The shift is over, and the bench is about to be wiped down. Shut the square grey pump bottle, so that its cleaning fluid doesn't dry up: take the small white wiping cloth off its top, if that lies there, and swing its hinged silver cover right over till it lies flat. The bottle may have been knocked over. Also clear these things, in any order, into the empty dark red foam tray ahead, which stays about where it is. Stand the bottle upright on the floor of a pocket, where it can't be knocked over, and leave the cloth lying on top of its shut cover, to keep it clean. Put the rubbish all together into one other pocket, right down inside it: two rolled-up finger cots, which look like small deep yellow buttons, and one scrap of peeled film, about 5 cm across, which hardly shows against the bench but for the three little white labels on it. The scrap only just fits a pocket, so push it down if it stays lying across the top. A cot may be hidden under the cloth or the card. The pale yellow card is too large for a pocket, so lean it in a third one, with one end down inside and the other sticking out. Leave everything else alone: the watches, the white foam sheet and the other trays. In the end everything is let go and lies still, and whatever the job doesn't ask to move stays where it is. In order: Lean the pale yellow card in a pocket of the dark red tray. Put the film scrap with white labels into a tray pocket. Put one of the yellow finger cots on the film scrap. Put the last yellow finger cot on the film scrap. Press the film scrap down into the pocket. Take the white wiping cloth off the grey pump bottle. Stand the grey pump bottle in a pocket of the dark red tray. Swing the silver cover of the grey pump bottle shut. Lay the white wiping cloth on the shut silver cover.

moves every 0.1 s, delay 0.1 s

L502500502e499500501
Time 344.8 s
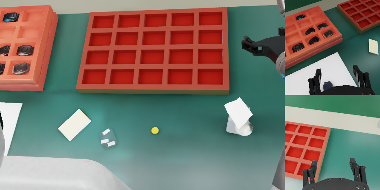C563 R542664362487557581599499516072e526657239 L348667325538558572588500453073e363639210

L507501509501501499500e497502504
L516502518502502497500e494504508
L525503527502502495500e492506512
L533504532502503495500e489507516
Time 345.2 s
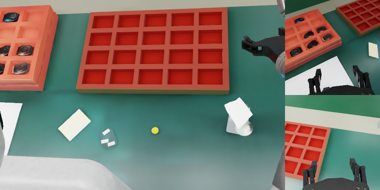C563 R542664362487557581599499516072e526657239 L352667330540556572588499452073e361640212

L541504535502504494500e487507519
L548505537501505494500e486508523
L554507536499506495500e484507526
L559509532498506495500e483506528
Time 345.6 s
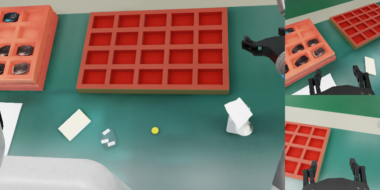C563 R542664362487557581599499516072e526657239 L369670344548552571585492449073e357643220

L562513526497507497500e484504528
L563516519495507499500e483503529
L562519512494507501500e483501530
L559523503493508503500e483499530
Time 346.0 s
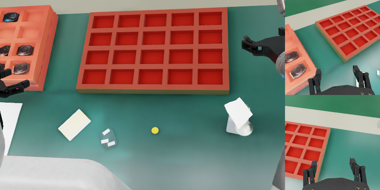C563 R542664362487557581599499516072e526657239 L393676353554554564581487443073e350644231

L553527495492508505500e484497530
L544530489491508508500e484495529
L536533483491507510500e485493527
L527533479492507511500e486492524
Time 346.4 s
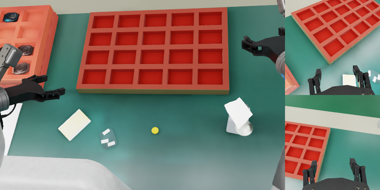C563 R542664362487557581599499516072e526657239 L412688350554566552577487437073e344643243

L518533475493507512500e487491521
L510531475493506513500e488490519
L504528476494505512500e490491517
L500522479496505511500e492492514
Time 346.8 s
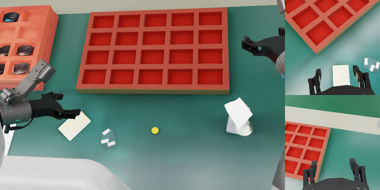C563 R542664362487557581599499516072e526657239 L417701341544580541574494433073e340640252

L497518481496504509500e493493510
L497513486497503507500e495495508
L497508493499502504500e497497505
L500503497e499498502
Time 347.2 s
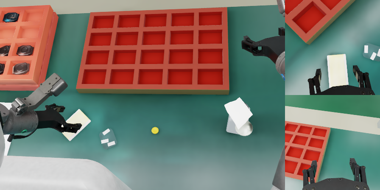C563 R542664362487557581599499516072e526657239 L416708334536586536571500429073e337637256

hold
hold
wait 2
L503504503500500500493
L506509505500500500493
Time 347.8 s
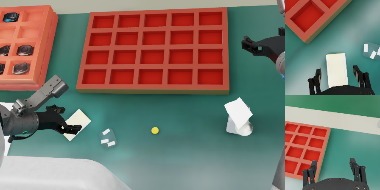C563 R542664362487557581599499516072e526657239 L416709334536587535570500429072e337637256

L507511506500500500495
L508511506
L507509505
L504509502e501500508
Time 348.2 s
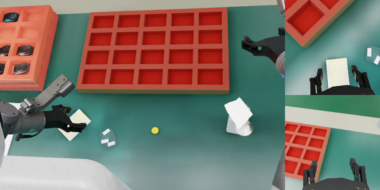C563 R542664362487557581599499516072e526657239 L418713336535587536570501429066e340640258

L501510500e498498507
L498509500
L499507500
L500504500
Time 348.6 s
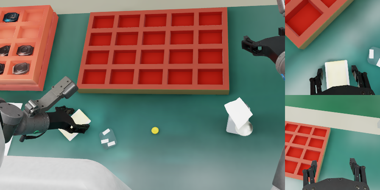C563 R542664362487557581599499516072e526657239 L419716336535587535570500429066e340640260

L501503500
L501503499499500500478
L500502499499500500478
L498503499499500501486
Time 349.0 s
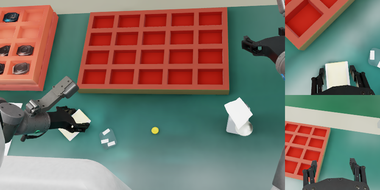C563 R542664362487557581599499516072e526657239 L419716337536586536570500429055e340640260

L498503498499500501494
L498503498499500500494
L498503498499499500494
L498497498499499501504
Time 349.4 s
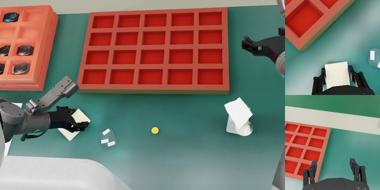C563 R542664362487557581599499516072e526657239 L419716337536586536570500429051e340640260

L498491498
L501491499e495494503
L501489501e494492504
L501486501
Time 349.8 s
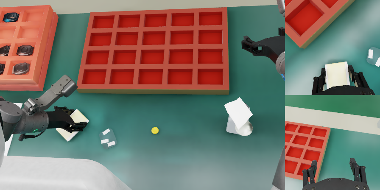C563 R542664362487557581599499516072e526657239 L419714336535587535571500430051e340639261

L501484501
L500483502
L500483502
L501483502
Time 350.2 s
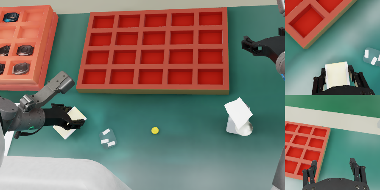C563 R542664362487557581599499516072e526657239 L419708336535587535571500429051e338637262

L501483501e493490506
L500483501e491488507
L500490502
L501496501
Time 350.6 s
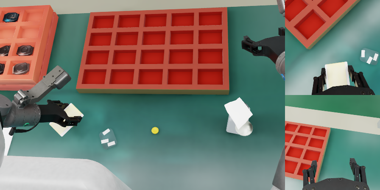C563 R542664362487557581599499516072e526657239 L419703336535587535571500430051e336635263

hold
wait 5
L504499505502500499500e500500502
L513499516505497496500e505505506
L524498530508492492500e511512512
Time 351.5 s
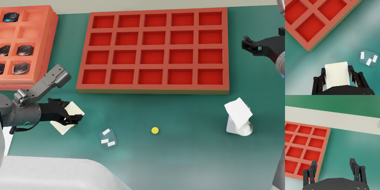C563 R542664362487557581599499516072e526657239 L420702338536586537571500430051e337635265

L535496541510489489500e518517519
L540494548512486488500e523519525
L541493550512483487500e527518530
L539492547510481488500e530515534
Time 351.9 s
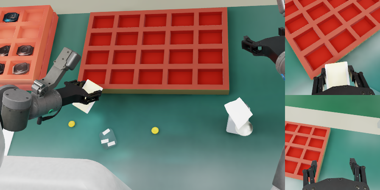C563 R542664362487557581599499516072e526657239 L434699356540572557583497445051e344641272

L534492543509481490500e533512537
L530492537508481492500e533507537
L523495529506482494500e531503534
L517496521504485496500e527500529
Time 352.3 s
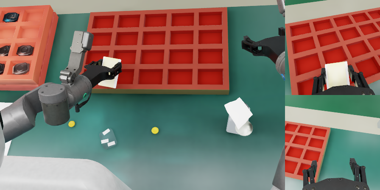C563 R542664362487557581599499516072e526657239 L447696372530559575595489471051e357645285

L511497514503489498500e521498522
L507498508502494499500e513498514
L504500503e505499506
hold
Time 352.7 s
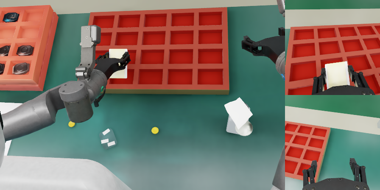C563 R542664362487557581599499516072e526657239 L451695377521555581598487483051e365645293

hold
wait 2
L500506500
L500512500
L500516498
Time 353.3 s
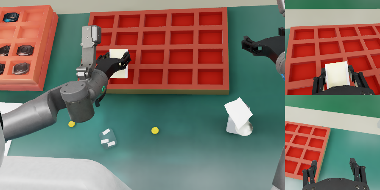C563 R542664362487557581599499516072e526657239 L451696377521555581598487484051e365645293

L501516497
L501515498
L501513499
L500511499
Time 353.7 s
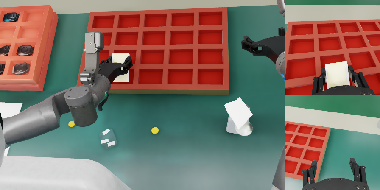C563 R542664362487557581599499516072e526657239 L451702377521555581598487484051e366646292

L500508499
L500506499
L501503499
L501502499
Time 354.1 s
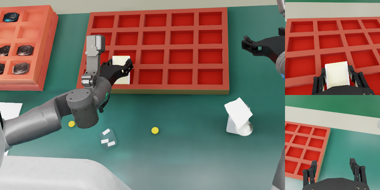C563 R542664362487557581599499516072e526657239 L451705377520555581598487484051e367647292

L501501499500500500514
L501501499500500500512
L501501499500500500509
hold
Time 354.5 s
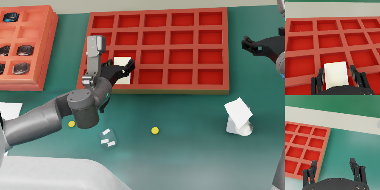C563 R542664362487557581599499516072e526657239 L451705377521555581598487484061e367647291

hold
hold
L500495500
L500489500
L500485501
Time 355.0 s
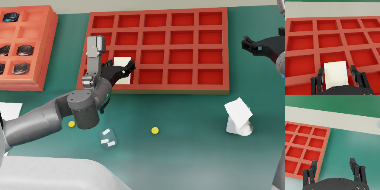C563 R542664362487557581599499516072e526657239 L451704376520555581598487484062e367647291

L499483502
L499483502
L500488502
L500488502501500500505
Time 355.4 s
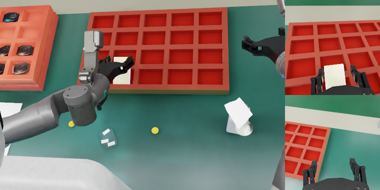C563 R542664362487557581599499516072e526657239 L451699376520555581598487484062e366646292

L499486501500500500505
L499483501
L499483502
L500490502
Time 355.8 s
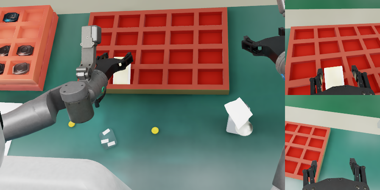C563 R542664362487557581599499516072e526657239 L451694376520555581598487484066e365645293

L500496502
hold
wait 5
L505500497499503500500e500498502
L520502489496510503500e501493510
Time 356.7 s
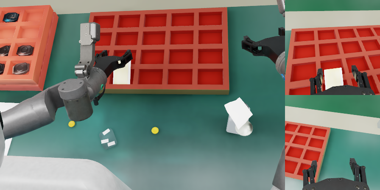C563 R542664362487557581599499516072e526657239 L452692376521555581598487483066e365644294

L538506476493519507500e505486521
L548509463490527510500e507478530
L544514450486532514500e508470535
L529518440484535518500e508462538
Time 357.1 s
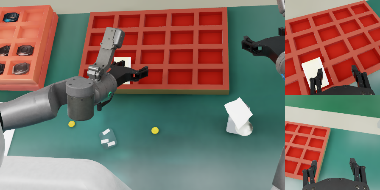C563 R542664362487557581599499516072e526657239 L466697363535569563590494456066e366637302

L507522435483535522500e508456537
L480523436483533526500e508452533
L459518442483529527500e507451528
L445511451483523526500e506453522
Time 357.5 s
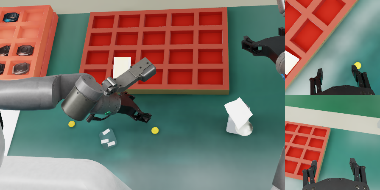C563 R542664362487557581599499516072e526657239 L464707335529593523559502419066e370620316

L441505463485517523500e505458516
L449500476489512518500e504467511
L467498488494507511500e502480506
L487498496498502505500e501492502
